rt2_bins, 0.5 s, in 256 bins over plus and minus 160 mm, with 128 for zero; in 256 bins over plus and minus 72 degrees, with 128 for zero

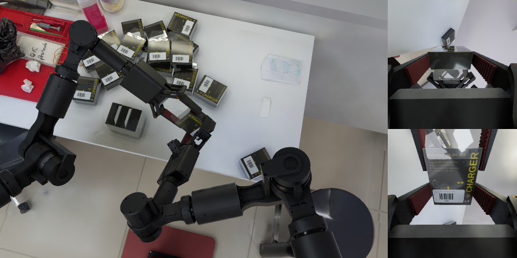R 486 -55 157, 87 -13 -48, 35 -52 77, 74. L 493 -26 177, -29 -85 -44, 36 -52 77, 79. Camera 208 -105 1130, 26 6 -96, 23 -97 0

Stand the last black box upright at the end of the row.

0 126 127 129 128 128 128 0 128 129 127 128 128 128 53
